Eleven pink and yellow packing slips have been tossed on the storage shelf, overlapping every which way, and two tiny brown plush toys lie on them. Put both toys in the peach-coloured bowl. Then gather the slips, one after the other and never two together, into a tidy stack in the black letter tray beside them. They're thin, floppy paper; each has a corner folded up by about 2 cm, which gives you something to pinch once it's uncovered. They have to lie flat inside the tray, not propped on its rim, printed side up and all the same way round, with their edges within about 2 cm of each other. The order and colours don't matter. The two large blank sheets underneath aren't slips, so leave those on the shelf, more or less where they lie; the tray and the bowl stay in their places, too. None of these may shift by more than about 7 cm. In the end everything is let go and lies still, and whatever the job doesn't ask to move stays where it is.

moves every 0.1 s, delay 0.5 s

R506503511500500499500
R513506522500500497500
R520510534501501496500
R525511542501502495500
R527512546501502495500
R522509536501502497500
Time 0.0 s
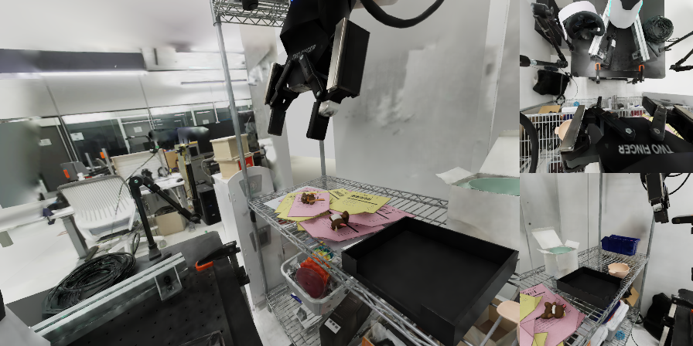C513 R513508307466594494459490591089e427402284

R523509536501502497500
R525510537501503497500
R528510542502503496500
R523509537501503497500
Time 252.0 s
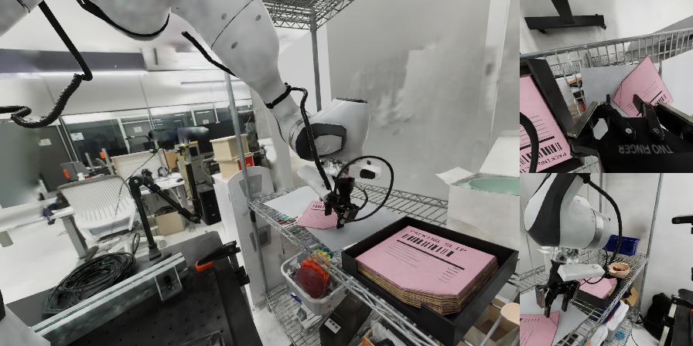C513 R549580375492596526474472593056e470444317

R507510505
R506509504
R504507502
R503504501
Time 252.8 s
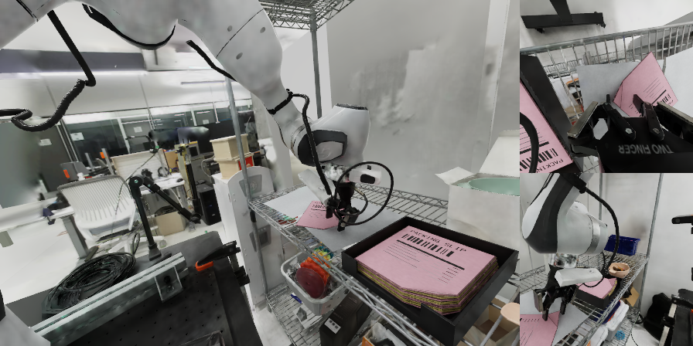C513 R550584376493596527476473593056e472447318

R498499497
R498499497
R498499498
R498499498
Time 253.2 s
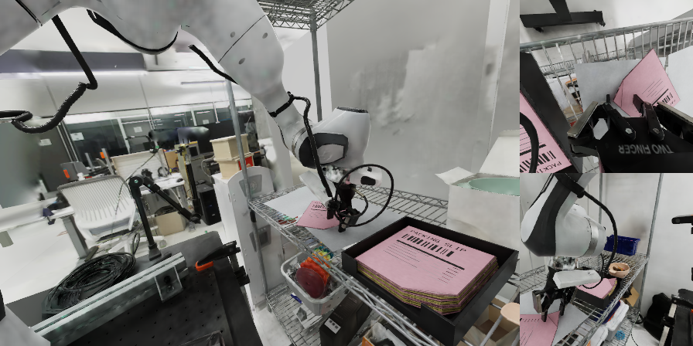C513 R551584377493596527476472593056e472449319

R498499498
R498499498
R498499498
R498499499
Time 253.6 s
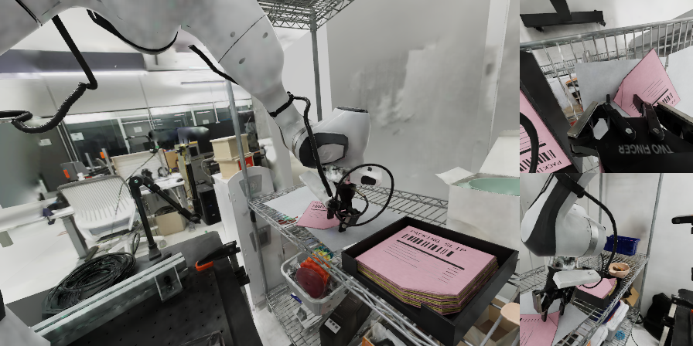C513 R551584376494596526476473593056e472449319

R497499499
R497499499
R498498499
R498498500
R499498500
R499498500
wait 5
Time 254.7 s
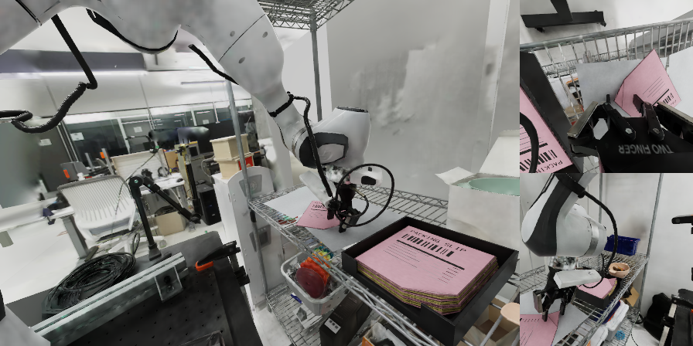C513 R551584376493596526476473593056e472449319

R500500500500500501460
R500500500500500501460
R500500500500500501460
R501499500500500500460
R501499500500500500465
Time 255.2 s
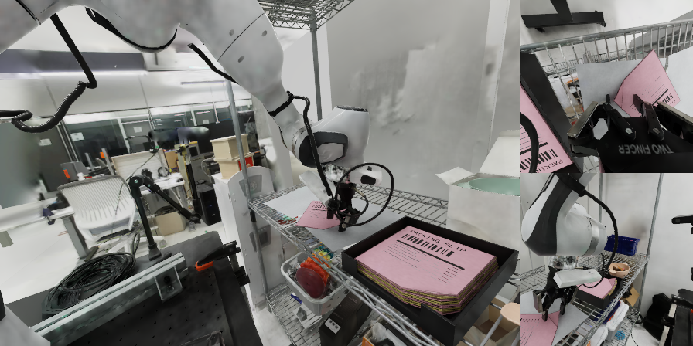C513 R551584376493596526476473593056e472448319

R501499500500500500474
R501500500500500500484
R500502499499500500492
R500504499
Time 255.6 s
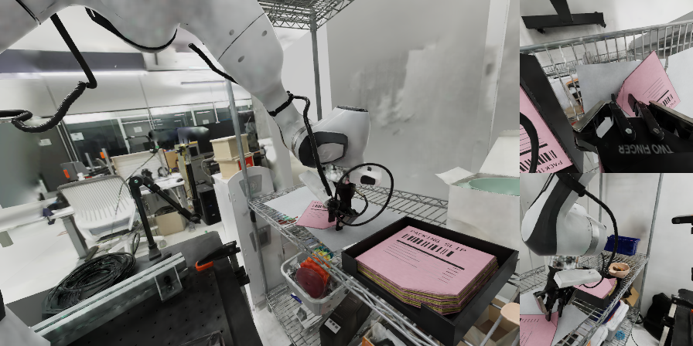C513 R550584376493596526476473593021e472448319

R500504500
R501503501
R501503501
R501503501
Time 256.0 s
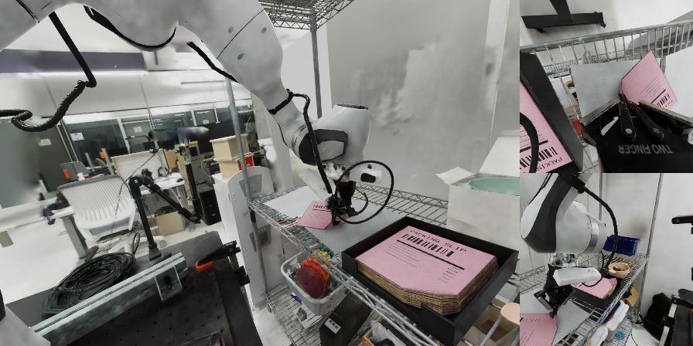C513 R551583376493596526476473593002e472448318

R501503501
R501503501
R501503501
R501503501
R501503501
R500491503501501500497
R500478505
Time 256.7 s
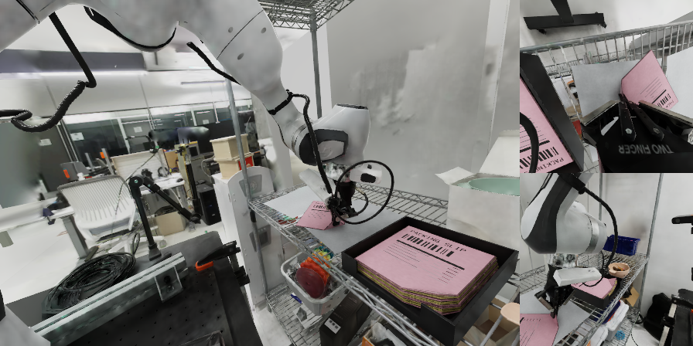C513 R551583376493597525476474594002e471447319

R501456508501503500497
R501434511501504500497
R502415512501504500497
R499428508
R498426506500503501497
R498427504500505501497
R500421504500507501497
R503414507500509501497
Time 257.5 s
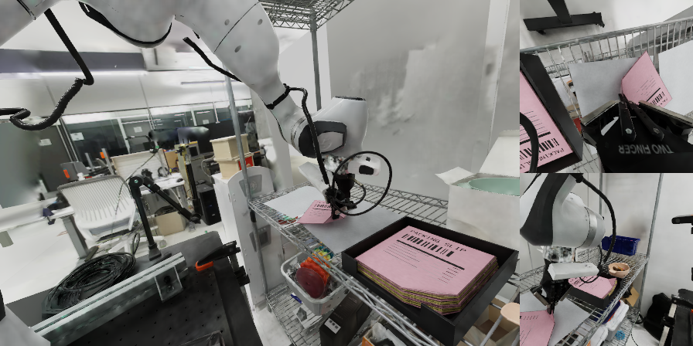C513 R552570380494596526479474594002e468442318

R505410509501510500497
R507413509501510500497
R508419508501510500497
R507431506501509501497
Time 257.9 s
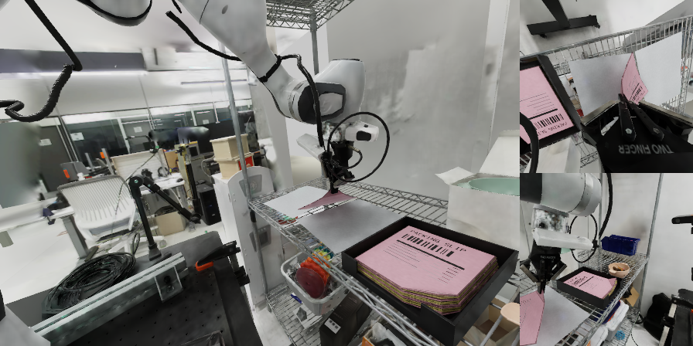C513 R554554383495597526484474595002e463434317

R507441505501508501497
R504460503501505501497
R502475501
R500486500
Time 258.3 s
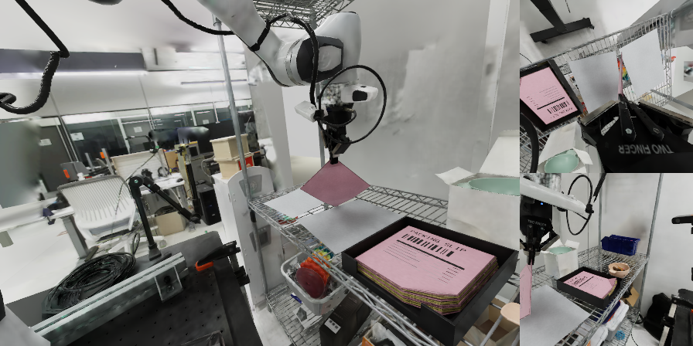C513 R557530386498597526493474596002e459428315

R498490499
R498491500
R499490500
R499491500
